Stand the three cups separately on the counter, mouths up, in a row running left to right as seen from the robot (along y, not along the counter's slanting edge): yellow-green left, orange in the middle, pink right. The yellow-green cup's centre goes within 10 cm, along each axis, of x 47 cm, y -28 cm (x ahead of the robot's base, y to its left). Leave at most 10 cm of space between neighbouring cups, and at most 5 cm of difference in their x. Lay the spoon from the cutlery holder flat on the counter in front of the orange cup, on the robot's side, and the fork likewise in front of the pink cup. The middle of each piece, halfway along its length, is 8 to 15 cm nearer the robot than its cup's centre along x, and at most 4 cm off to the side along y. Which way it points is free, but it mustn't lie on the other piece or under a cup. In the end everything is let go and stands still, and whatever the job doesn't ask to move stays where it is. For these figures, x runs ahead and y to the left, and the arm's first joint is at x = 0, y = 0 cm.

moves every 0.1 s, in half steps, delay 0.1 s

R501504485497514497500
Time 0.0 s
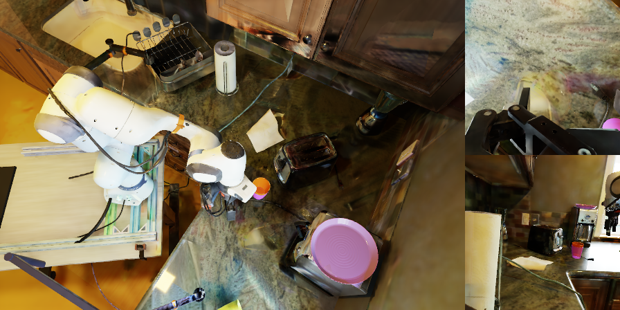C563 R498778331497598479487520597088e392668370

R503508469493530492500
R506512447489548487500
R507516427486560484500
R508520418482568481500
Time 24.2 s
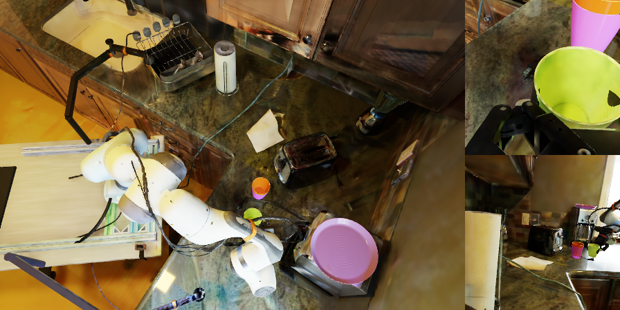C563 R523813335494554584600501506070e444705326

R499500498500500500518
R499500498500500500518
R499500498500500500518
R499500498500500500512
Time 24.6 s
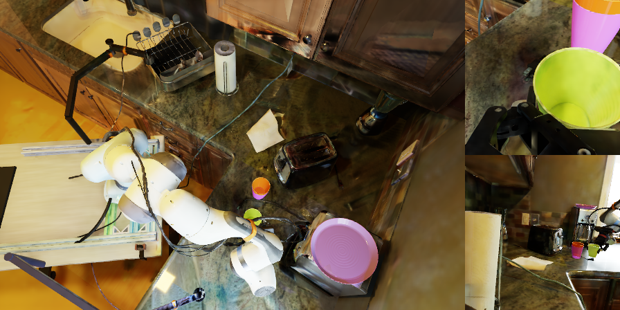C563 R523813335494554584600501506084e444705326

hold
hold
hold
R502476482
R503452467
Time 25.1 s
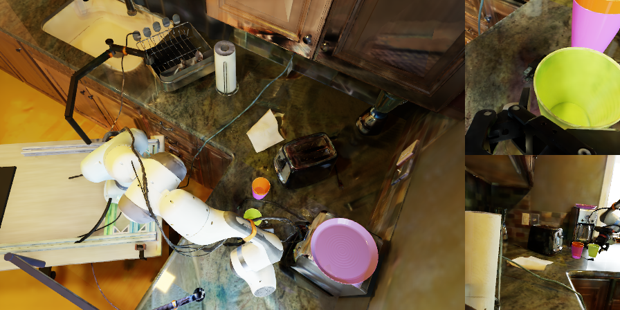C563 R523813335494554584600501506088e444705326

R503408439
R504376418
R506366436486494497500
R508370463472490493500
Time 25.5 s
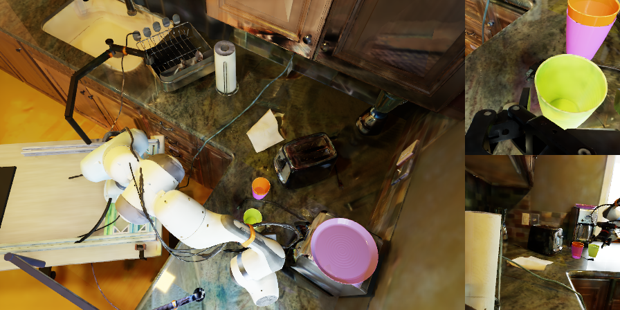C563 R524800325495554584600501506088e442703327

R510406528453482489500
R511436581439476486500
R509466618430474483500
R500484634425474483500
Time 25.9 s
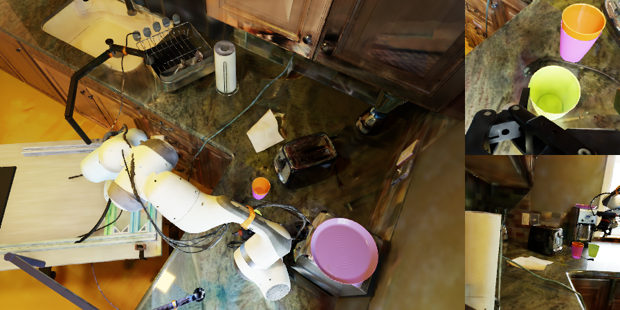C563 R529788329492573567599496516088e438692337

R489494632425474481500
R481498622424476479500
R479502610426476478500
R479504604428478478500
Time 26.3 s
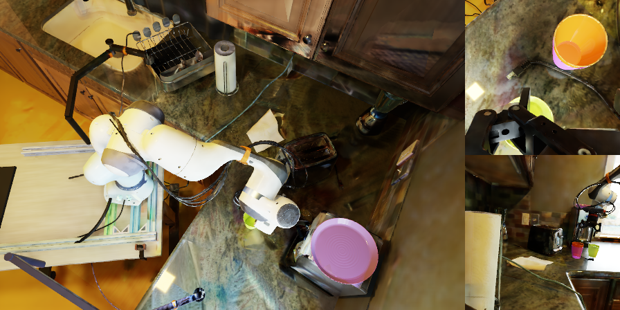C563 R532788349492594533595497531088e431679356

R480506590437480480500
R485508580446482481500
R485504546465488485500
R487502517481494490500
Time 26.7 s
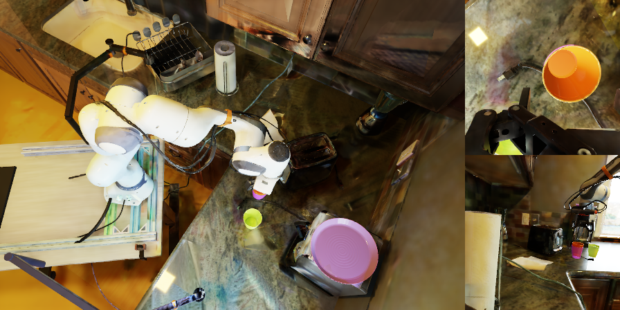C563 R532789364498600503591501541088e424674367

R488498496492498495500
R493498486
R494498489
R495498493
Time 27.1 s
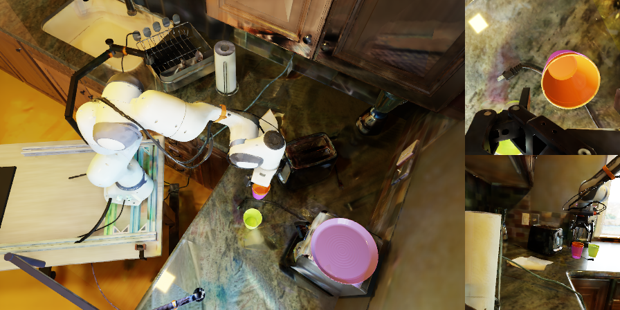C563 R531789363499600500591501542088e423673369

R494496496
R493496498
R496496500
hold
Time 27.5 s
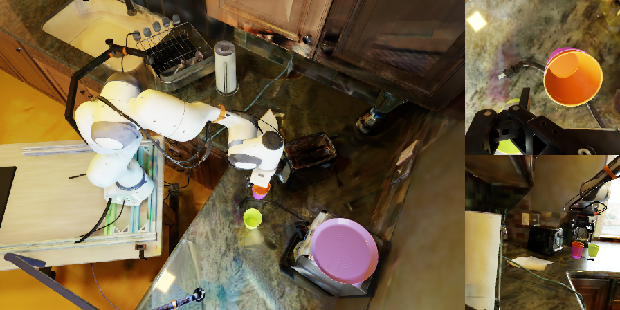C563 R530789363500600500591500542088e422673369

hold
hold
hold
hold
R503502503
R503502503
R503502503
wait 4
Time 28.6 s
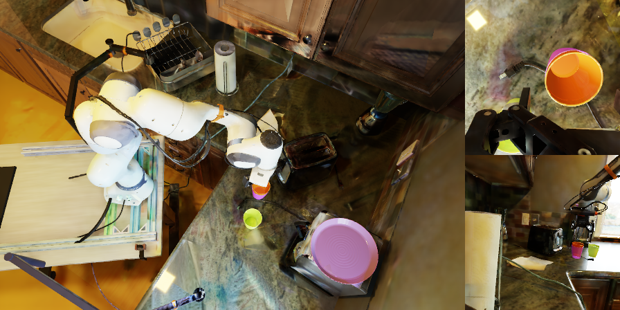C563 R530789363500600499591500542088e422673369

R511516502
R520530503
R520546503
R518556504
R516560503
R511558502
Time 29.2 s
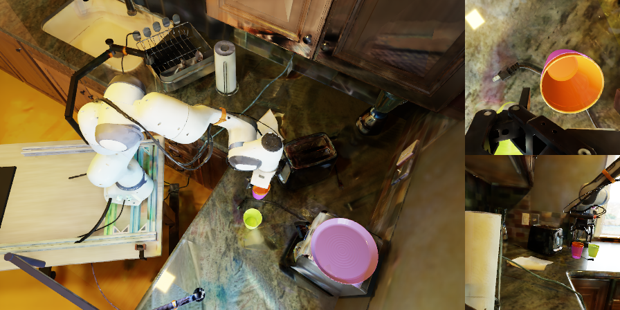C563 R532796363501600500590500544088e425674368

R509550501
R506542500
R504526500
R502514499
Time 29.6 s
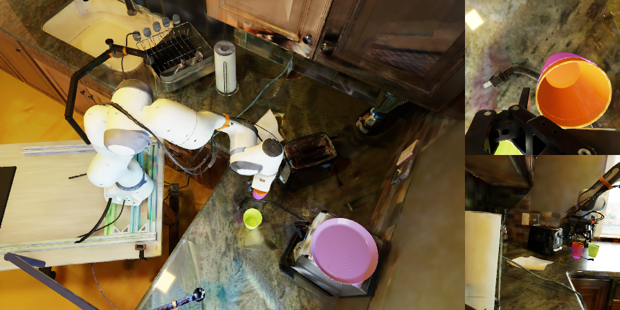C563 R533802363500600500590500544088e429676366

R500504500
hold
hold
R500498500499506498460
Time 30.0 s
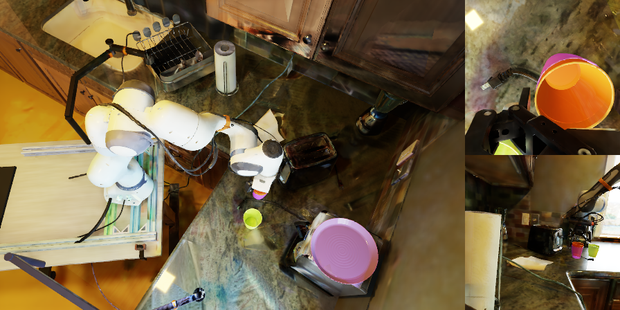C563 R533803363500600500590500544088e430677366

R500498500499504498460
R498498501500502500460
R498500501500502500460
R498500501500500500460
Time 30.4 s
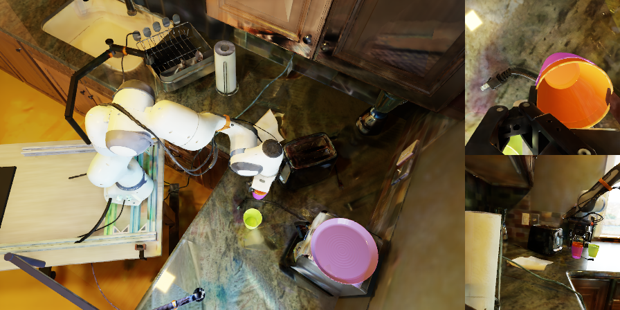C563 R533803363501600500591499542074e430677366

R496500501500500500460
R496480501500500500460
R496458501
R496422501
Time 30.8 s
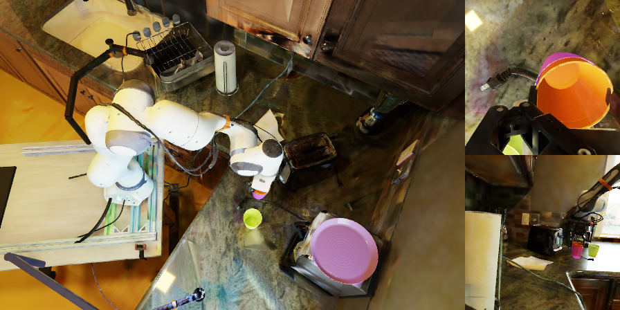C563 R534802363501600500591499542074e429676366

R494388502
R493366505
R495358508
R494398513506498504490
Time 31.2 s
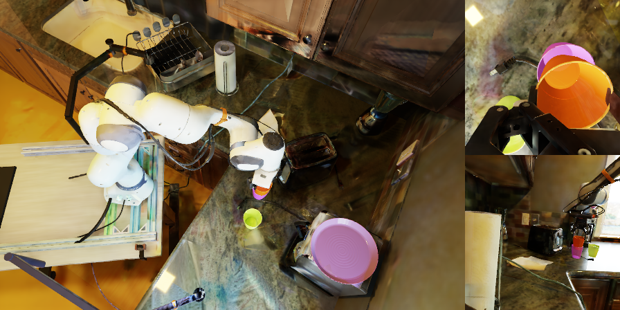C563 R534787362502600497591499541074e423674368

R495438515508496504490
R495476515508496505490
R497494514508496505490
R497496514508496505490
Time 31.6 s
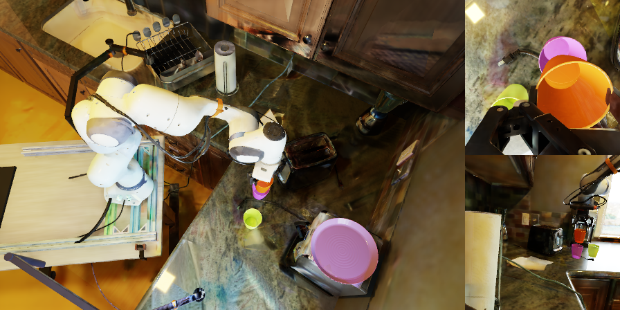C563 R533780362503600496591499541074e419672370

R499496513508496505490
R502496512508498504490
R505496507505498502490
R506498504
